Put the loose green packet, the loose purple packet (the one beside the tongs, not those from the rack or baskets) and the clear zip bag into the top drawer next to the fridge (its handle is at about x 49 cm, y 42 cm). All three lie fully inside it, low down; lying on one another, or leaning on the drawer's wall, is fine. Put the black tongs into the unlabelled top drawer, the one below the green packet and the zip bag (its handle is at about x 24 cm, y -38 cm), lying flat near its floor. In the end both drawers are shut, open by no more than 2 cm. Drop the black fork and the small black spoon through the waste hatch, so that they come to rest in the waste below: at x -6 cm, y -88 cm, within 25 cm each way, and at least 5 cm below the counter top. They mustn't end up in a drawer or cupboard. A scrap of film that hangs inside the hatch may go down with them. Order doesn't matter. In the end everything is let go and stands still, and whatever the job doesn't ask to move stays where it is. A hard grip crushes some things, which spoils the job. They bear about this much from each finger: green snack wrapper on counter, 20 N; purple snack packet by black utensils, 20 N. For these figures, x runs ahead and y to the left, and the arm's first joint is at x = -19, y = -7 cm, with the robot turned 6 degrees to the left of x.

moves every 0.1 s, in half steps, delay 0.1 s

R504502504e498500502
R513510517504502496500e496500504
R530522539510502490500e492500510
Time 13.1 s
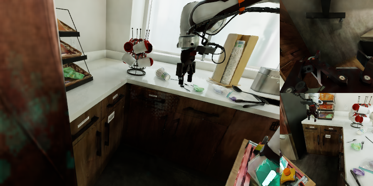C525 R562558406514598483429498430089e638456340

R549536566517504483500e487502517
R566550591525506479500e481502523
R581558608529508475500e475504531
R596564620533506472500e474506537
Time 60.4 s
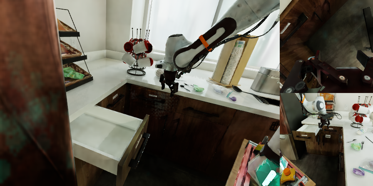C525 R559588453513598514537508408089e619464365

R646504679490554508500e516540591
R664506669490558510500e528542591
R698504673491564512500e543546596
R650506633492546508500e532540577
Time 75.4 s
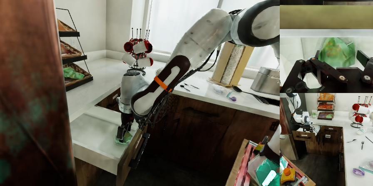C525 R493630386499600500467499406089e580488358

R504396502
R510394500
R516396497498500494500
R518400495498500494500
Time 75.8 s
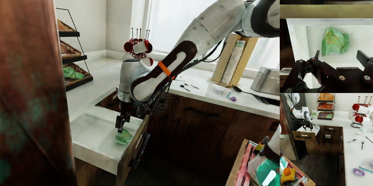C525 R491614387498600500467500406089e585482356

R518402493498500494500
R518402493498500494500
R516406491498500494500
R516410491
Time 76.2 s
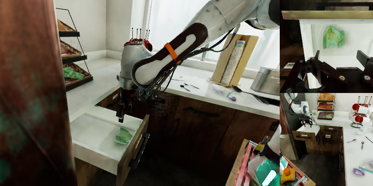C525 R491600387499600500467500406089e591475354

R514438491
R512466491
R510490492
R510502492498500494500
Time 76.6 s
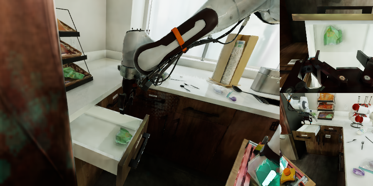C525 R492591387499600501467500406089e595472353

R508506494498500494500
R504502494
hold
hold
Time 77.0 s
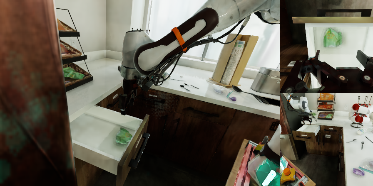C525 R494592386501600500467500406089e595472353

R496500500
R494498502
R494498502
R494500502
R496500502
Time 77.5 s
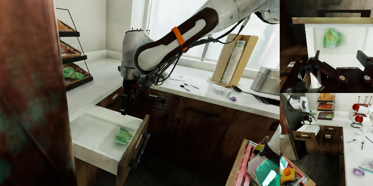C525 R494592386501600500467500406089e595472353

R496502500
R498504500
R498504500
R501504512e498502506
R508502542e501504516
R522500591e503506530
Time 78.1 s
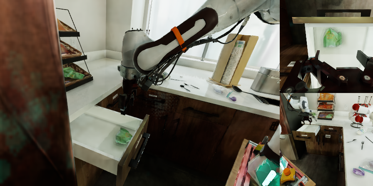C525 R493592387501600500466500406089e595472354

R543498648e510508550
R570496703e517510567
R600496746e526514583
R633496774498494500500e534518595
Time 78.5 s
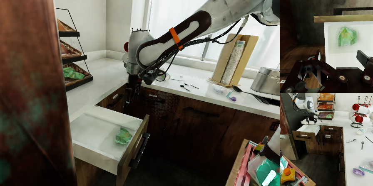C525 R502591413501600500464500407089e597473361

R601498696498494500500e525514569
R626498702498492500500e533516573
R658496715498492502500e546518578
R624496662498492502500e537514558
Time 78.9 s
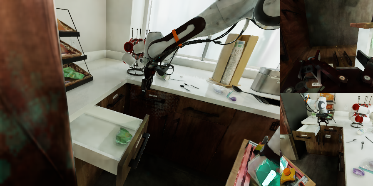C525 R523591448502600500463501407089e603475373

R677494692498492502500e553518572
R726494704498492502500e570520577
R673496652498492502500e555516558
R724496664498494504500e571520565
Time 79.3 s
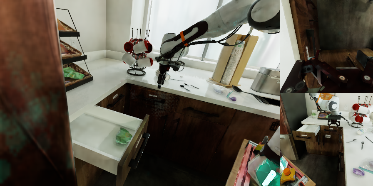C525 R555590478503600500463501407089e613477383

R764494660498492504500e585522564
R698496615498492504500e566518547
R744494613498494504500e582520548
R771494600498492506500e592522544
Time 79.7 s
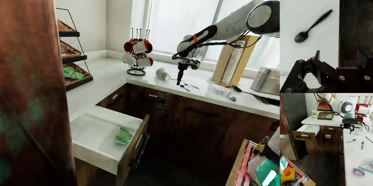C525 R589589497503600499463501407089e623479391

R699494569498492506500e570516531
R733494561500494506500e583518528
R748492547500492506500e587518524
R772492533500492506500e597520520
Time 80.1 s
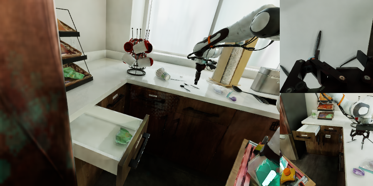C525 R628588508503600499463500407089e636481396

R773492517500494506500e599520513
R736494505502494506500e586518508
R674496498502492506500e566514503
R600496499502492506500e540512502
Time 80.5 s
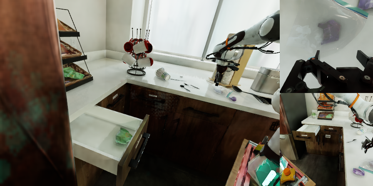C525 R675587509503600498462500407089e651483397

R536498504502492506500e518508503
R498498510502492506500
R486498511502492506500
R486498509502492506500
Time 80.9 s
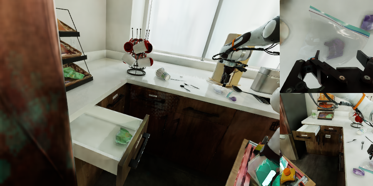C525 R681587509503600498463499407089e655484397

R490498508502494506500
R492498506502494506500
R496498506502494504500
hold
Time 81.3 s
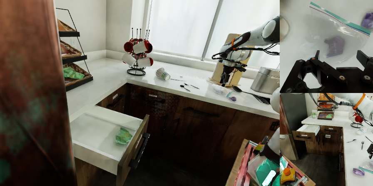C525 R679586510501600499465499406089e654485398

hold
hold
hold
hold
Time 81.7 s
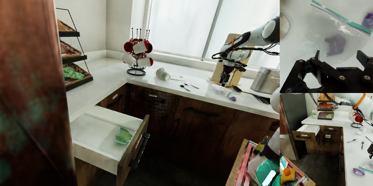C525 R679586510501600499466499406089e654485398

hold
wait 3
R498514498500502500490
R498524498500502500490
R496532498500502500492
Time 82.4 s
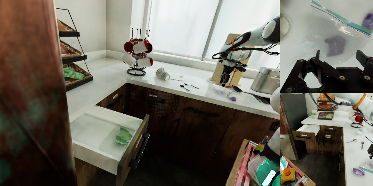C525 R679587510501600499466499406078e655485398

R498532498
R498530500
R496526500
R496522500
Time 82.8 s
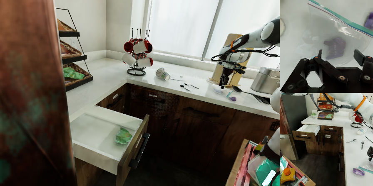C525 R679592509500600497466498406078e655487399

R496522498504504500500
R496520498
R496514498
R496508496
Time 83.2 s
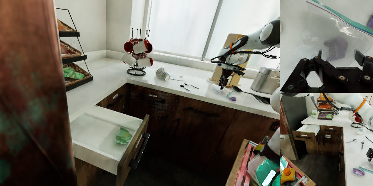C525 R679594509500600498466498406078e655487400

R498504496
R498504496
R498502496
R498502496
